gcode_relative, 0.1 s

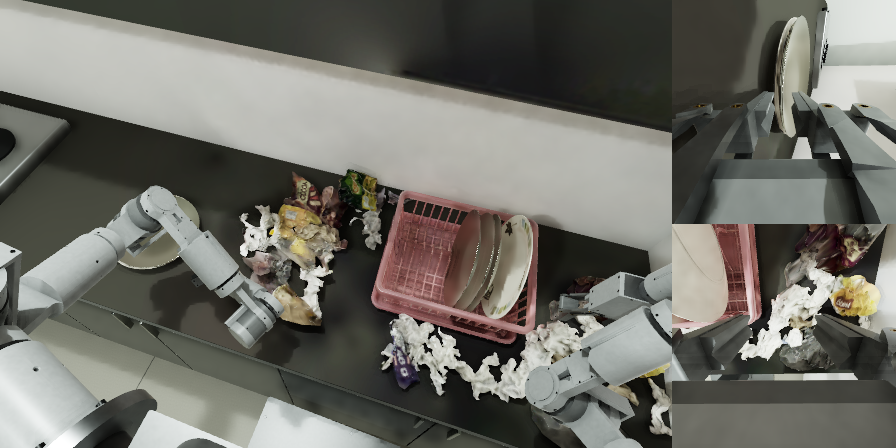R 446 -372 212, 15 0 -99, 1 -100 0, 67. L 388 530 49, 29 88 -38, 11 36 93, 21. Camera 15 -10 981, 53 18 -83, 33 -94 0

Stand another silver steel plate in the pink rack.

T1 G91 G1 X0.0 Y0.0 Z0.0 A0.0 B0.0 C0.0 S68.4
T2 G91 G1 X0.7 Y0.5 Z0.0 A0.0 B0.0 C0.0 S22.2
